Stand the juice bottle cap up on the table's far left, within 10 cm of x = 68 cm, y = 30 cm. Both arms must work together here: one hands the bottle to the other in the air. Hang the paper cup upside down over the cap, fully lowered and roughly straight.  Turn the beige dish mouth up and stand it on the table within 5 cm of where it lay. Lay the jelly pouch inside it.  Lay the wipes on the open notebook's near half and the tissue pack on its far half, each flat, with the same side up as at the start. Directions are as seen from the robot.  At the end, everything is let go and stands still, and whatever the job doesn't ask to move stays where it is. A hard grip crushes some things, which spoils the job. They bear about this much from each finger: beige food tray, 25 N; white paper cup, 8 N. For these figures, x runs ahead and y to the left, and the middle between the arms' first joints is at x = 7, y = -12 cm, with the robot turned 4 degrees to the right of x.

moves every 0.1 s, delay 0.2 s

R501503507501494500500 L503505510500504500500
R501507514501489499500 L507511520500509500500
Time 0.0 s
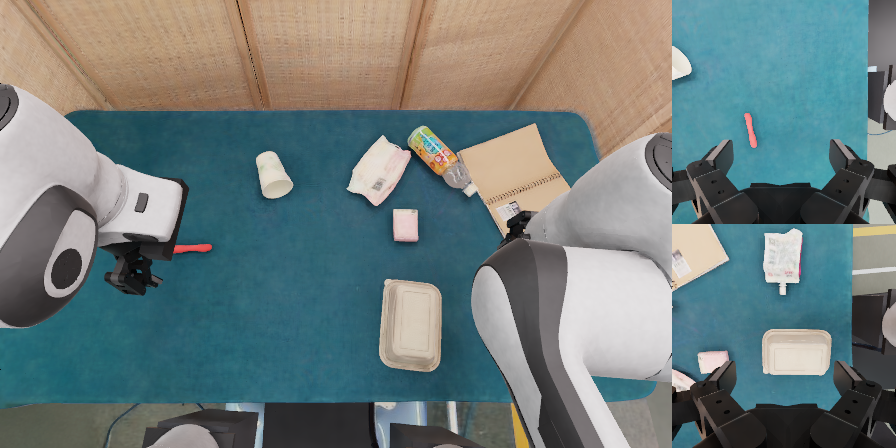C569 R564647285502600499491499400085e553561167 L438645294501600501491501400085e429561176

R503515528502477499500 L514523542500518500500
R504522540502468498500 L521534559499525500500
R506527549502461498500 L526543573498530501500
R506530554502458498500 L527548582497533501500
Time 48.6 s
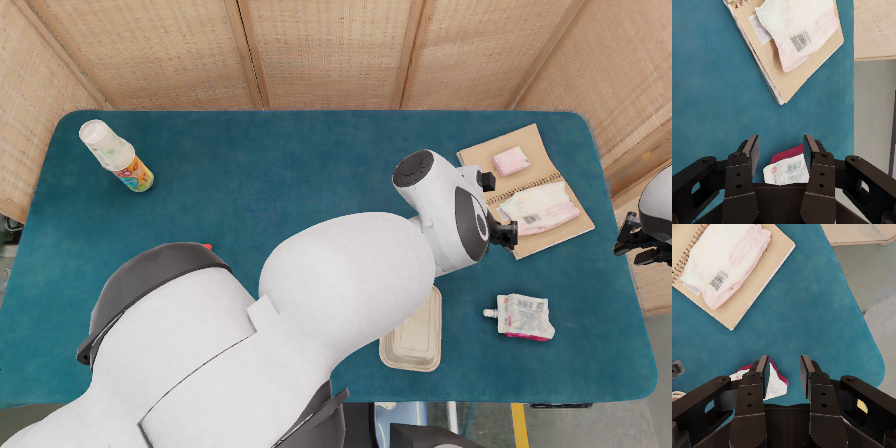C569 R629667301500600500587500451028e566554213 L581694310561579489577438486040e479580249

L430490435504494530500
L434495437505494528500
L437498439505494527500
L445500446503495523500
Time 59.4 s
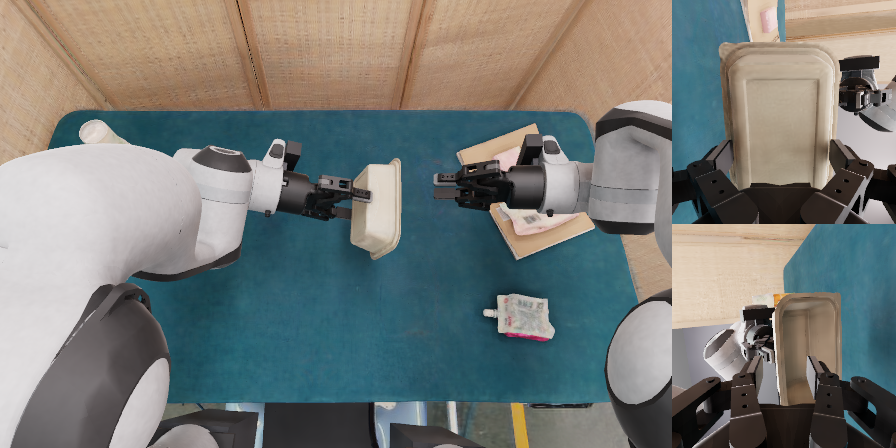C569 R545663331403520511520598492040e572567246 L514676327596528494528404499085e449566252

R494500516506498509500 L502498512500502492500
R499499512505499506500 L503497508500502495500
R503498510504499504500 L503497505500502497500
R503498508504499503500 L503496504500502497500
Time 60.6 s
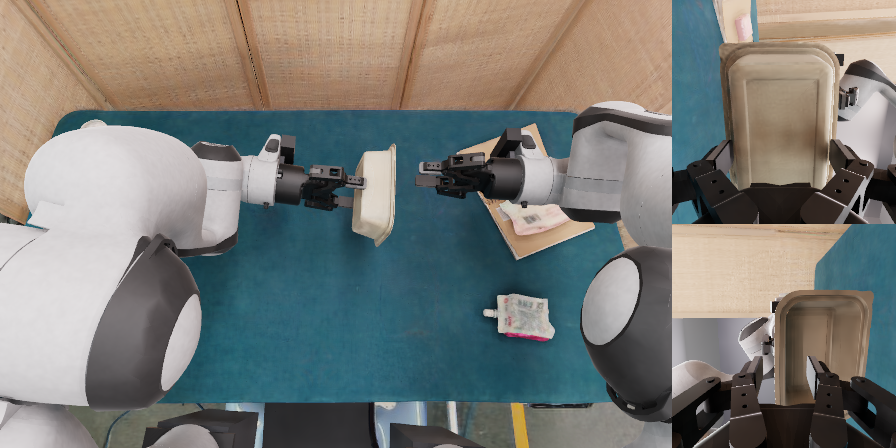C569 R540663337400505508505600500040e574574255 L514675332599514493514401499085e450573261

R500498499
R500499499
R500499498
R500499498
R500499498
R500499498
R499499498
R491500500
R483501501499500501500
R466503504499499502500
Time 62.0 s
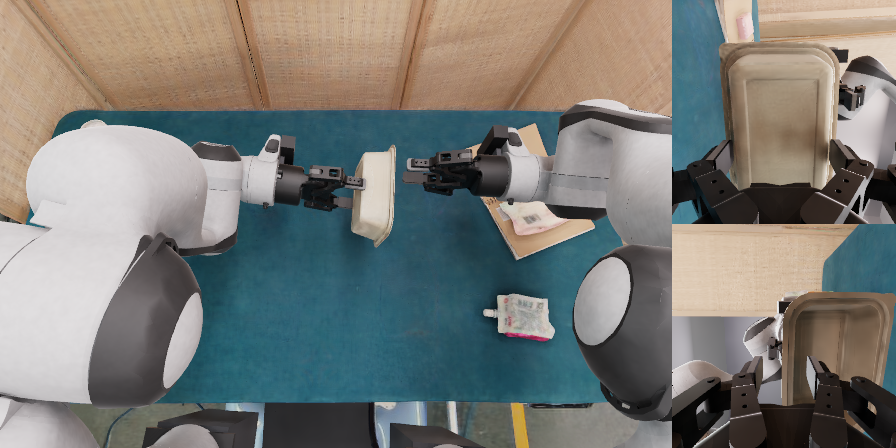C569 R532662338400500506500600500040e573575256 L514676332599514492514401499085e450573262

R470510503
R484509503
R494508502499502498500
R498507502499502498500
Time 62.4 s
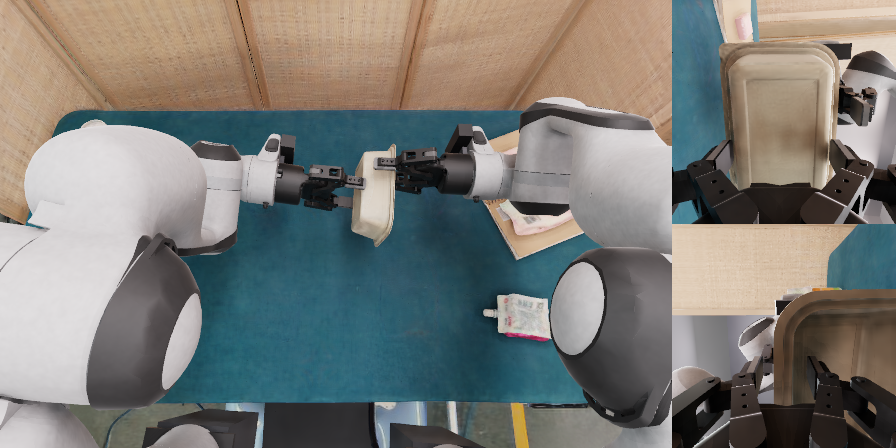C569 R519663339400499505499600499040e569575257 L514675332599514492514401498085e450573262

R499507502499502498500
R499507502499502498500
R499507502499502498500
R498506501
R498504500
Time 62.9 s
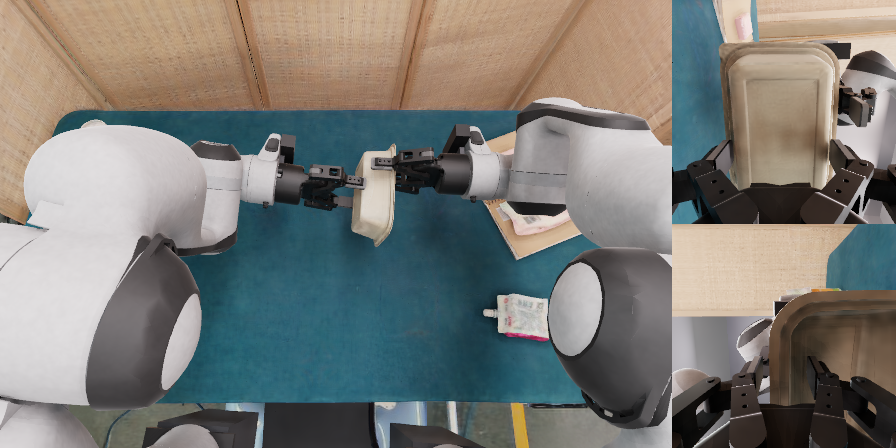C569 R519663339400500505500600499040e568575257 L514675332599514492514401498085e450573261

R497502500
R497500500
R498500500
hold
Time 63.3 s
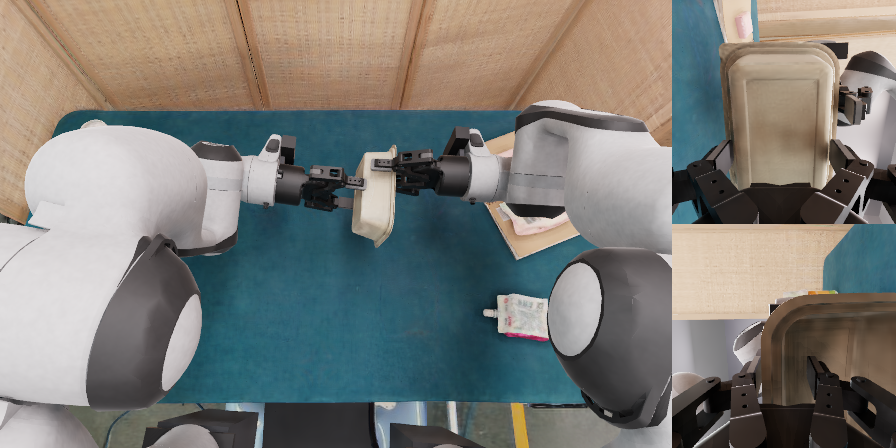C569 R518665339400501507501600498040e568575257 L514675332599514492514401499085e450573261

hold
hold
hold
R500499500501500500470
R500499500501500500470
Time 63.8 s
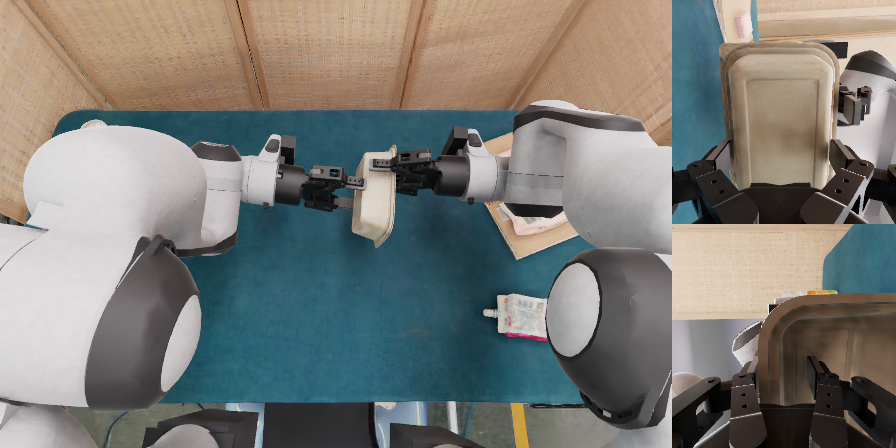C569 R518665339400501506501600498040e568575258 L514675332599514492514401499085e450573261

R500499500501500500473
R500499500500500500483
R500500500500500500493
L500499502
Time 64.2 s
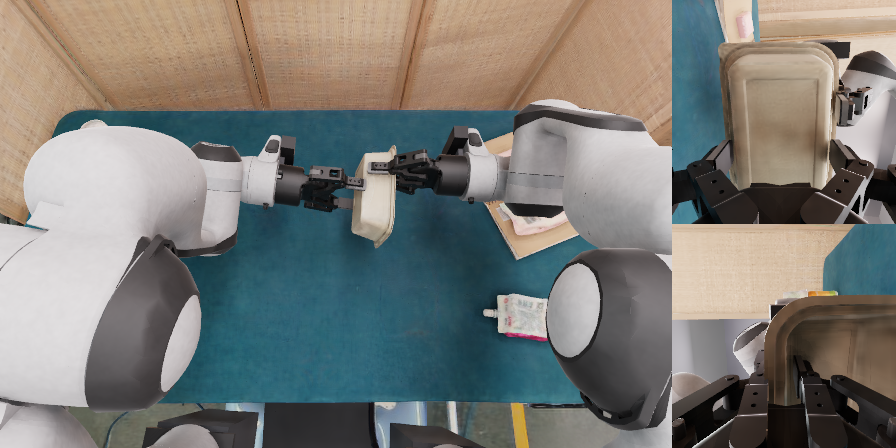C569 R518664339400501507501600499013e568575257 L514675332599514492514401499085e450573261

L500499502
L500499502
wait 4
L494498502
L487497503
R509503498499501498500 L477496501
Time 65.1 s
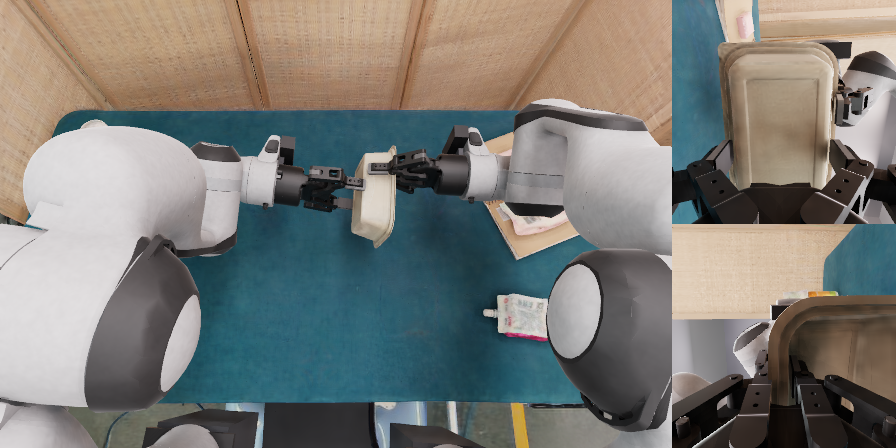C569 R518664339400501507501600499009e568575257 L514675332599515492515401499085e449573261

R518505498498501497500 L467495498
R527509495490507488500 L453494487
R534513491482511480500 L442493476
R532512486475515473500 L442493470
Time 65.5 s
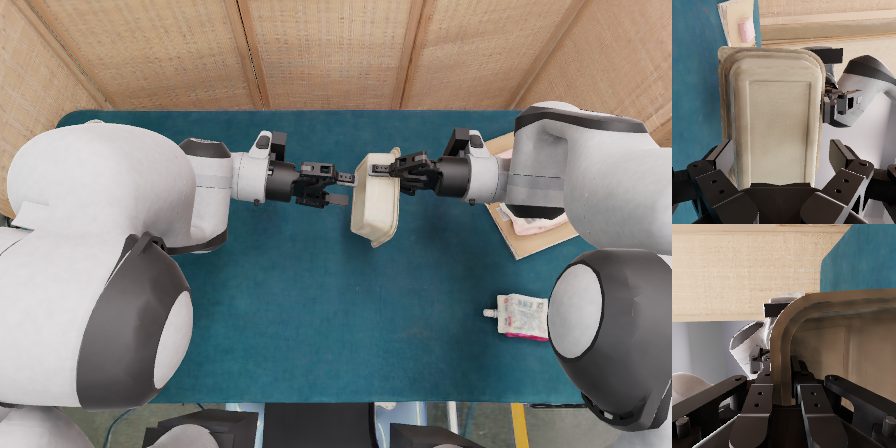C569 R519666339400503508503600497009e568574256 L509674333599516493515401498085e448572261

R526506482473517470500 L447492468
R519502480472517469500 L462493472
R515501479472518469500 L474495476
R515503478472518469500 L487497482
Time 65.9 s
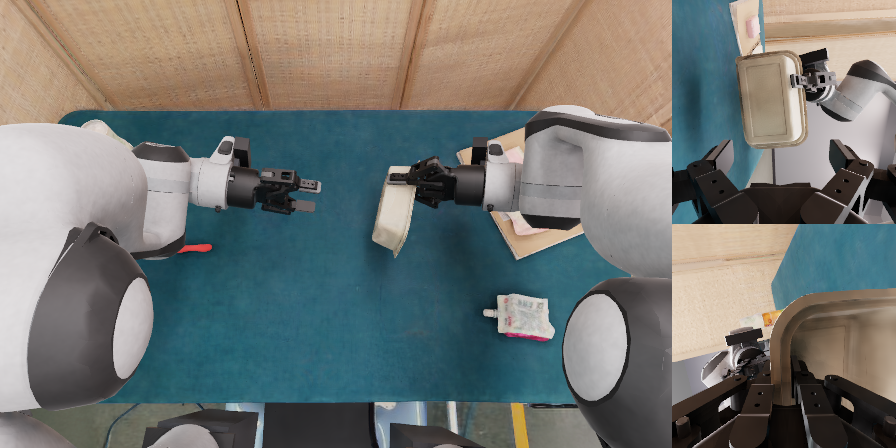C569 R529675339407531519525593473009e566568248 L492672328598516493516401499085e442569259

R517506478472519470500 L494499487
R518508476472519470500 L498500490
R518510475472520470500 L498501491
R517512472472520470500 L498501491
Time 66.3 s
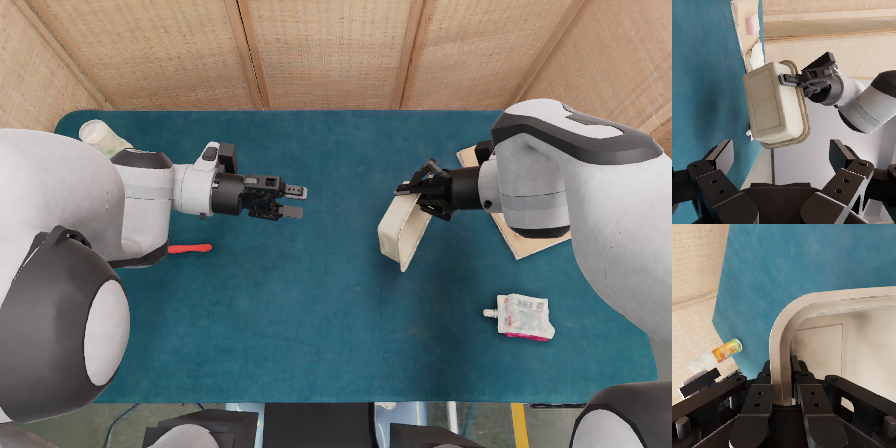C569 R534679334427565520545569443009e559559235 L488671325599516493516401499085e439567257

R515513469473521470500 L498501491
R514515462474521470500 L498501493
R513517455474521469500 L498500496
R512521442475521469500 L498499499
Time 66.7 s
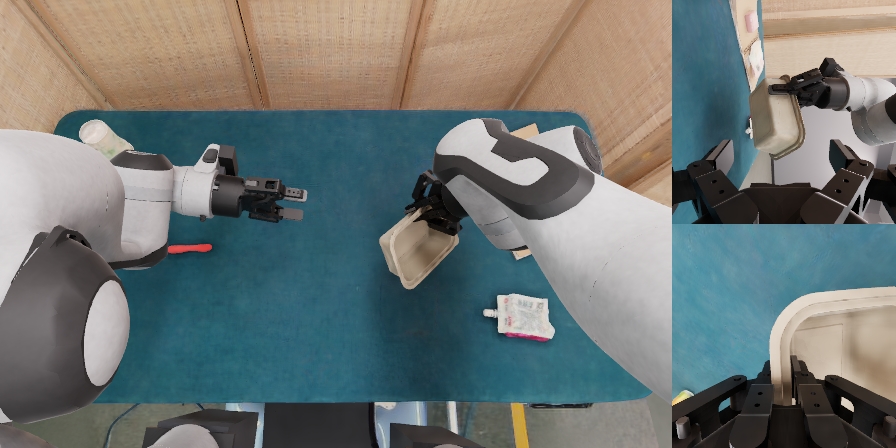C569 R539685325455589508550533420009e556557228 L488671324599515492515401499085e439567257

R511523433475521469500 L499499500
R510527430477520472500
R509528430479519474500
R508530444483515479500
